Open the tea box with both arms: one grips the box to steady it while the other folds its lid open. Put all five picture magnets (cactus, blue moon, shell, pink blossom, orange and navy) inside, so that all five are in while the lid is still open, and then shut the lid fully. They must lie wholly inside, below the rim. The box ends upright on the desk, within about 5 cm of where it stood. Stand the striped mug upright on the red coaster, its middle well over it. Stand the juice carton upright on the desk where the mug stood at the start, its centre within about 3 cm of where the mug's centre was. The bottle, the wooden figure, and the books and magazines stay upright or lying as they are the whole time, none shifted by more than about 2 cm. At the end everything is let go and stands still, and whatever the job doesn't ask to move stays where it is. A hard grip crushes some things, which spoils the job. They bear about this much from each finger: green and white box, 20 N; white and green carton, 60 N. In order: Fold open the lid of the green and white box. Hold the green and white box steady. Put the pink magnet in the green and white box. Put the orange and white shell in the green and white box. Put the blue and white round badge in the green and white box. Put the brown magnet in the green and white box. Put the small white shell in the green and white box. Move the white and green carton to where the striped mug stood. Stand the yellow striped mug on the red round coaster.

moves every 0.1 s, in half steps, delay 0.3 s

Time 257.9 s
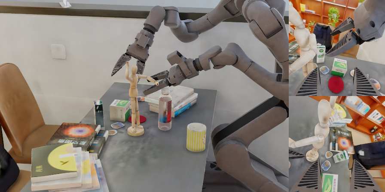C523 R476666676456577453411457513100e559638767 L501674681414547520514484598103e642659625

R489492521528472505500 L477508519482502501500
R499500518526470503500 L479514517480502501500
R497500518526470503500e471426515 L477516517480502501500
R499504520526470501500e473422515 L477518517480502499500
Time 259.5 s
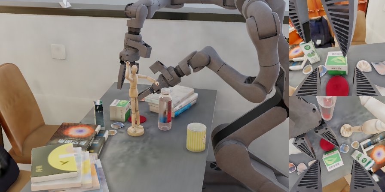C523 R480679690487599491445485417100e539598768 L486698693419558506517514597103e613665636

R502526500506486496500 L498522504508502500500
R502534502506486496500e493484478 L498516504508500500500
R504536502504486496500e493478478 L498516502
R494514494502490500500 L500514504504500500500
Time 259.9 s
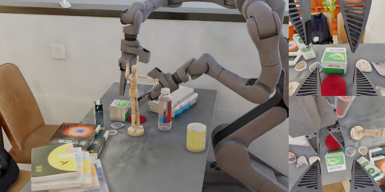C523 R480685692492600497462494408100e537595762 L484705695419558510517506598103e616665634

R496512496502492498500 L498512504
R502514498500494498500 L500510504504502500500
R504518500500494498500e495478488 L500508504
R504518502502494498500e495470486 L500506502
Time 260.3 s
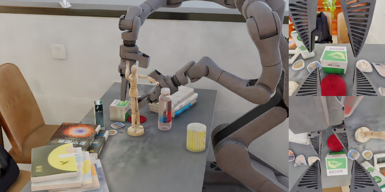C523 R480691693495600499469498405100e536593759 L483707695419557512517503599103e617665633

R492498494 L500508502504500500500
R496502494500496500500 L500508502
R502508498500496498500 L502508502
R504508498e498488490 L502506504
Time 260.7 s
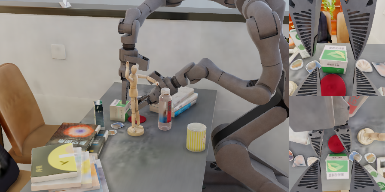C523 R480695693496600500472499404100e535591756 L483708695419557513517501598103e617665633

R504508498e498486492 L502504502
R496494494
R500496496
hold
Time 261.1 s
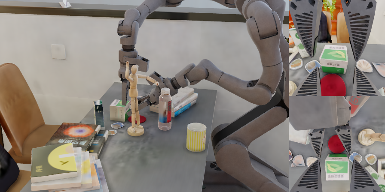C523 R480696693497600500474500404100e535591755 L483709695419557514517501599103e617665632

hold
hold
hold
R500512502500500500490
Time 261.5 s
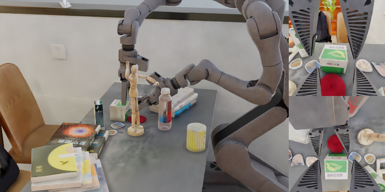C523 R480696693497600500474499403100e535590754 L483709695419557514517500599103e617665632

R498522502500500500490
R498526502502500500494
R502520502
R502518502e500492492
R500518504e498488494
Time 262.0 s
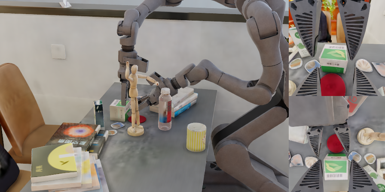C523 R479697693497600500474499404090e535590754 L483709695419557514517500598103e617665632

R496506496
R498506496
R500512500
R502516502
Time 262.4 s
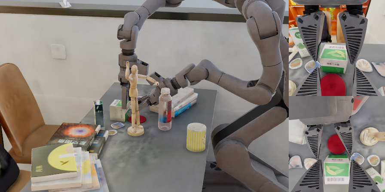C523 R480701693497600501474500404090e535590752 L483709695419557514517500598103e617665632

R502514502
R502508502
R502506502e500494498
R502506502
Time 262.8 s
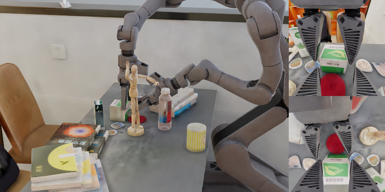C523 R479702693497600500474499404090e535590752 L483709695419557514517500598103e617665632

hold
hold
hold
hold
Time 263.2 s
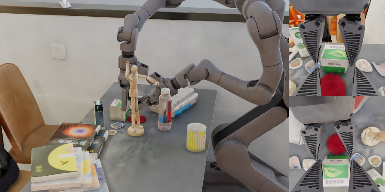C523 R480704693497600501474500403090e535590751 L483709695419557514517500598103e617665632

hold
R500500500500498500494
R500500500500498500494
hold
hold
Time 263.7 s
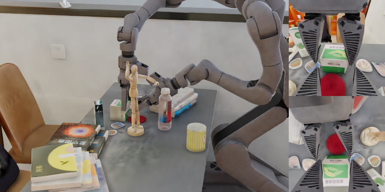C523 R480703693497600501474500403089e535590751 L483709695419557514517500598103e617665632

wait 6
R496500504500498500500
R492500508500494500500
R492502508500492500500
R496504506500492500500
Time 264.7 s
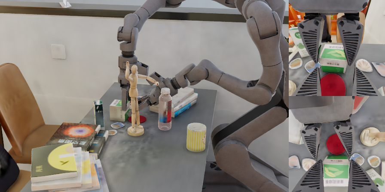C523 R479703693497600501475500403085e535590751 L483709695419557514517500598103e617665632

R500506504500494498500
R500504504500494498500
R498506506500494498500
R500506504
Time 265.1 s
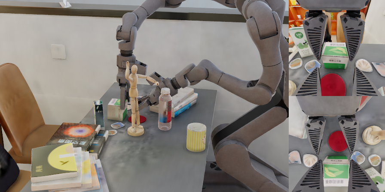C523 R477703695496600501480500402085e535590751 L483709695419557514517500598103e617665632

R502506502498496498500
R504504500
R504504500
R504506502
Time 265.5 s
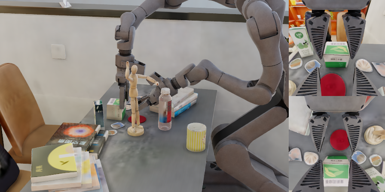C523 R476703696496600501483500401085e535591750 L483709695419557514517500598103e617665632

R504506500
R506506500
R506504500e500494498
R504504500
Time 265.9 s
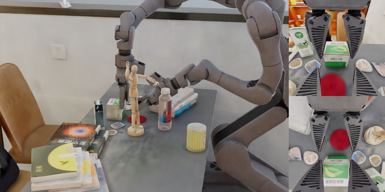C523 R476703696496600500484499401085e535592750 L483709695419557514517500598103e617665632

hold
hold
hold
hold
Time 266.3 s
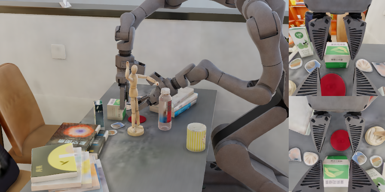C523 R476703696497600500484499401085e535591750 L483709695419557514517500598103e617665632

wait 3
L484508505500500500488
L472516505500500500488
L468512507502500502494
L480504507
L484502505
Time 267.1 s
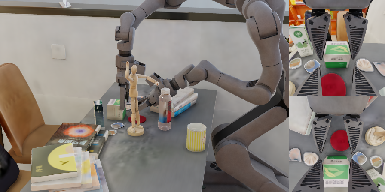C523 R476704696497600500484499401085e535591750 L482711695419557514517500598094e616665632

L484504505
L482504505
L484504505
L486502505
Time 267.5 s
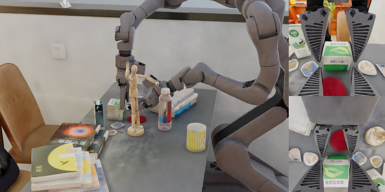C523 R476704696497600500484499401085e535591750 L478713696419557514517500598090e613665633

L488502505
L488502505
L486502505
L490498502
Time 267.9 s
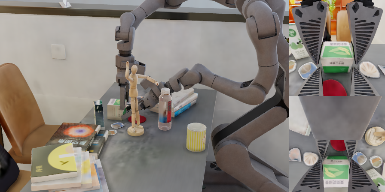C523 R476704696497600500484499401085e535591750 L476714697419557514517500598090e611665633

L494496502
L498496502
L498496502
L498496502
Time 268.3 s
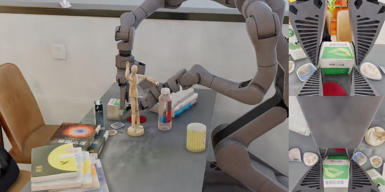C523 R476704696497600500484499401085e535591750 L474715697419557514517500598090e610665634

L498496502
L498496502
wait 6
L500502500500500500494
L500502500500500500494
hold
hold
hold
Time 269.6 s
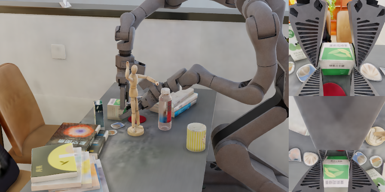C523 R476703696497600500484499401085e535591750 L474714697419556514517500599088e610665634

L500500500500500500507
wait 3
R500486500
R498472500
R496464500502498500500
R492462500
R490464500
R486466501
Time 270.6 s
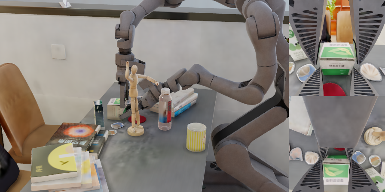C523 R476700696497600500485500401085e535589750 L474714697419556514517500599088e610665634

R484466503502498500500
R482468503
R490482498
R498496498e500492498
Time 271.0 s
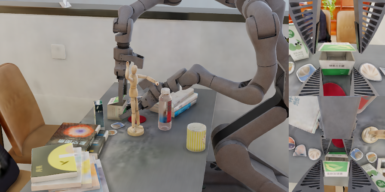C523 R474694697497600501485501401085e534587749 L474714697419556514517500599088e610665634

R504502498e500492500
hold
hold
hold
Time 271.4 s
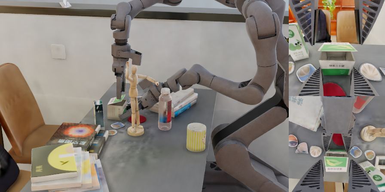C523 R472690697497600502486501401085e534587747 L474714697419556514517500599088e610665634

hold
R500502500500498500511
R500502500500498500511
R500502502500500500507
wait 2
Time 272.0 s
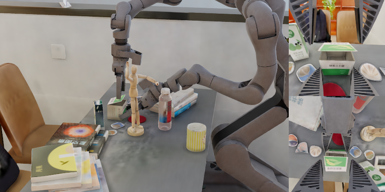C523 R472690697497600501487501401091e534587747 L474714697419556514517500599088e610665634

hold
R502510502
R508520502
R510520500
R506512500
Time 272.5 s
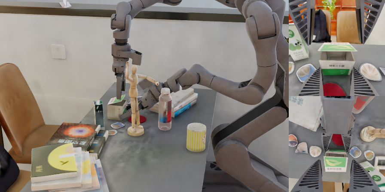C523 R472691697497600501487501401094e534587747 L474714697419556514517500599088e610665634

R504510500500502500500
R506512500
R506512500e500490506
R506512502e500490504
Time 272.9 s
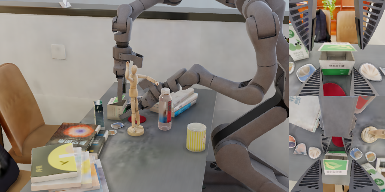C523 R474693696497600501486501401094e534587748 L474714697419556514517500599088e610665634

R506506492
R506506492
R504504496
hold
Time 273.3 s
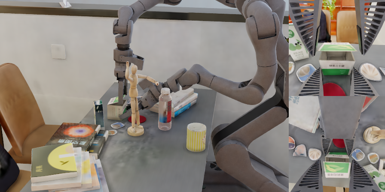C523 R475696697497600502486501401094e534586748 L474714697419556514517500599088e610665634

hold
hold
hold
R500498498498502500488
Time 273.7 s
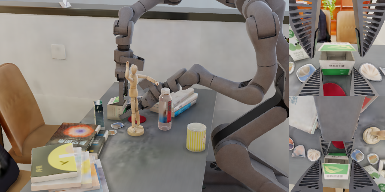C523 R475697697497600501486501401094e534586748 L474714697419556514517500599088e610665634

R500498498498502500488
R500498500500500500494
hold
hold
hold
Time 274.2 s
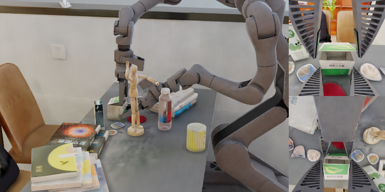C523 R475697697497600501485501401085e534586749 L474714697419556514517500599088e610665634

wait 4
R496486500
R490472500
R482464501
R478466501500498502500
R486480501
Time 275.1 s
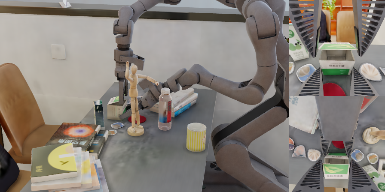C523 R475695697497600501485501401085e534585748 L474714697419556515517500598088e610665634

R496492498
hold
hold
hold
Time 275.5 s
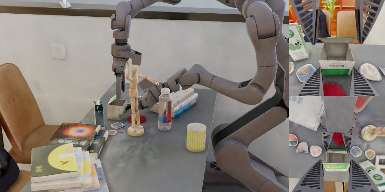C523 R472690697497600501486501401084e534585747 L474714697419556515517500598087e610665634

R500500498500498500512
R500500498500498500512
R500502500500500500508
hold
hold
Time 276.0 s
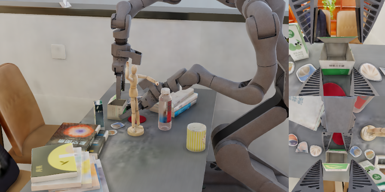C523 R472690697496600501486501401091e534585747 L474714697419556514517500598087e610665634

hold
R506502500500502504500
R512502499
R510494504500502506500
R506494506502502508500
R506494506502502506500
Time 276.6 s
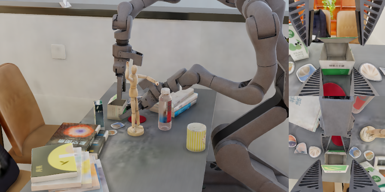C523 R474691696496600501486500401095e534583748 L474714697419556514517500599087e610665634

R504496506500502506500
R504496506500502506500
R504496506
R500496506
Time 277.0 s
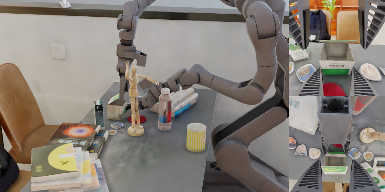C523 R476691695492600501485500401095e535577752 L474714697419556514517500599087e610665634

R496498508
R494498506
R494498506
R496500506
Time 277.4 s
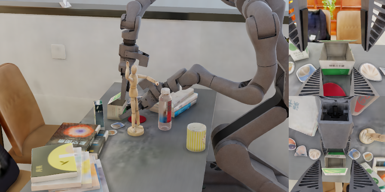C523 R477690695491600501485499401095e535574754 L474714697419556514517500599087e610665634

R498500504
hold
hold
R502514500500500502467
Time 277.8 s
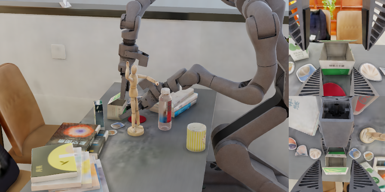C523 R477690696490600501485500401095e535574754 L474714697419556514517500599087e610665634

R506530500500500500467
R502526502500500500483
R496520502
R482492503500500502500
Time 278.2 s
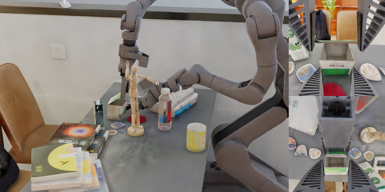C523 R477691696489599501485499401069e535574754 L474714697419556514517500599087e610665634

R474470503500500504500
R462462506502500510500
R452460504503500518500
R450468502503500520500
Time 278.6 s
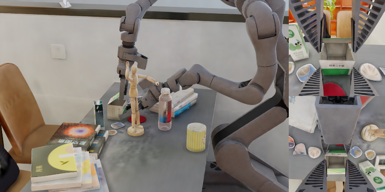C523 R474692697488599501484499401060e535575754 L474714697419556514517500599087e610665634

R454478504503500520500e502490508
R472488505503500512500e500500508
R480496501500500510500
R476502503503500512500
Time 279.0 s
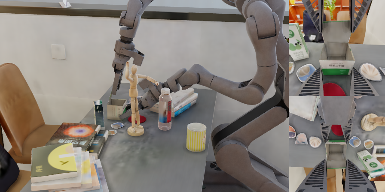C523 R465686698476597504484500401060e536571754 L474714697419556514517500599087e610665634

R476502501501500512500
R486502501
R490504502500500504500
R488504503502500506500
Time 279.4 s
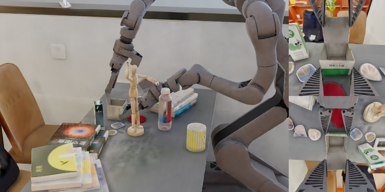C523 R459685699468595505484500401060e536571755 L474714697419556514517500599087e610665634

R490506502
R492506498500500504500
R490508500500500506500
R494510500
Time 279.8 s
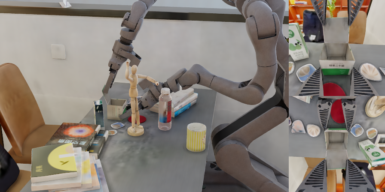C523 R456685700464593505484500401060e536571755 L474714697419556514517500599087e610665634

R496510500502500504500
R498510500
R504510498
R506508498
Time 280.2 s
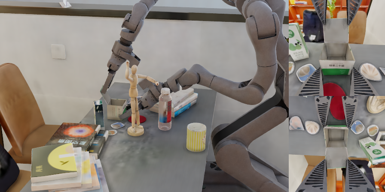C523 R453685700460592506484500401060e536571755 L474714697419556514517500599087e610665634

R504506498
R504506500
R504504500
R504504500
hold
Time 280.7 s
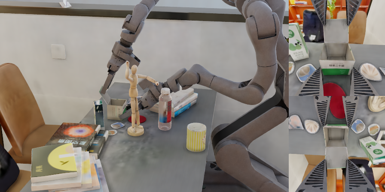C523 R453686700459591506484500401060e536571754 L474714697419556514517500599087e610665634

hold
hold
hold
R520494501498508498505 L500500500500500500514
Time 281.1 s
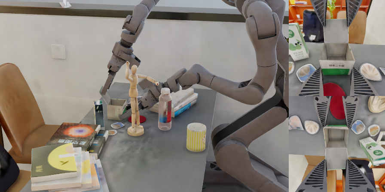C523 R454686700460591506484500401060e536571755 L474714697419556514517500599087e610665634

R538490504496514498505 L500500500500500500513
R536486508494520498500 L524482497500500500508
R526488511494522498500 L548464494
R518492509496518498500 L550466492
R517496511496518498500 L546462490492494494500
